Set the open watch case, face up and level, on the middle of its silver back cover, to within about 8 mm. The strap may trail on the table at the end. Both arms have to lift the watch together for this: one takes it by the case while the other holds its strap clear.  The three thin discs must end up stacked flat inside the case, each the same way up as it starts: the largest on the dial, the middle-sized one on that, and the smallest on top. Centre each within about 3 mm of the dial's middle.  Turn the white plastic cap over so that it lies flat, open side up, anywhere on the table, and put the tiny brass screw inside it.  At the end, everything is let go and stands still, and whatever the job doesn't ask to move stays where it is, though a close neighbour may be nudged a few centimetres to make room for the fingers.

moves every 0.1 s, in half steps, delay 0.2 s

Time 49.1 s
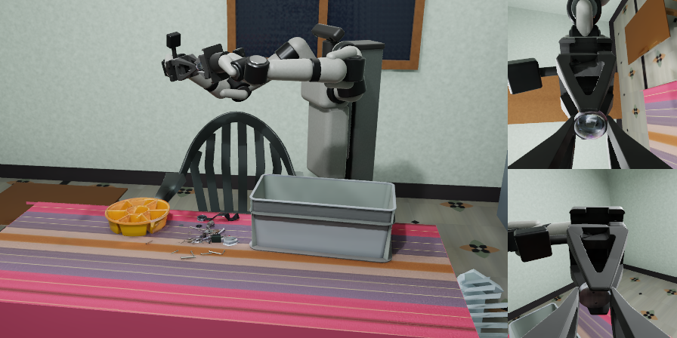C520 R465567664566482427428514432025e490605761 L462569665435523573526596492025e573566643

L500498500500500500493
R502500500500498500514
R502500500500498500513
R502498498500500500510
hold
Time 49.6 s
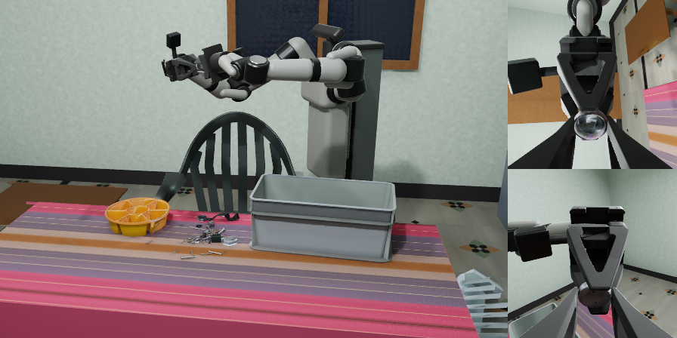C520 R465567664566482427428514432031e490605761 L462569665435523573526596493025e573566643

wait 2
R498502504
R494504508
R492504510
R490502512
R490502512
R488502510
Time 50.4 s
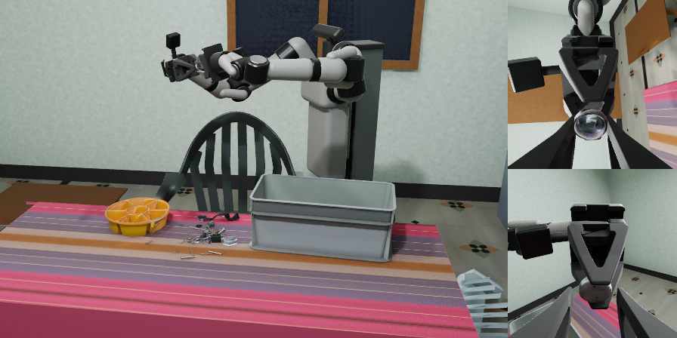C520 R464568664566483427428514432036e490605762 L462569665435523572526596493025e573566643

R490500510e496488512
R492502508e496486512
R494504508
R498504502
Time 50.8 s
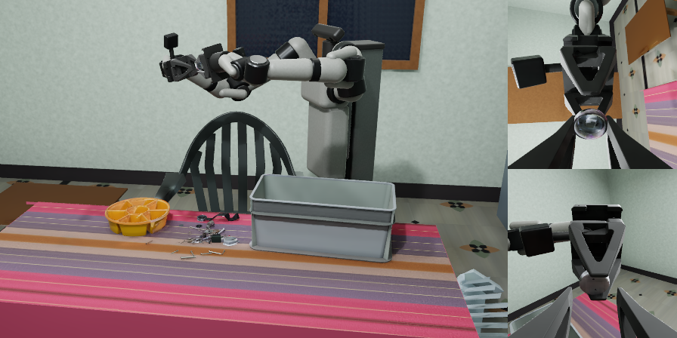C520 R462568667566481427428514432036e490604763 L462569665435523572526596493025e573566643

R496502504
R496502506
R496502508
R496502508
